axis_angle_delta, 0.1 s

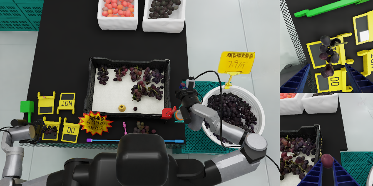R 482 -273 254, 82 7 -57, 3 -100 -8, 21. L 224 572 105, 17 10 -98, 97 -19 15, 78. Camera 79 -8 1394, 29 -1 -96, 1 -100 2

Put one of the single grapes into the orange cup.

right position: -3.1 -5.8 -0.5; rotation: 0.09 -0.85 -0.51 5.9; gripper: 1.9
left rotation: 0.50 -0.25 0.83 0.1; gripper: 7.8
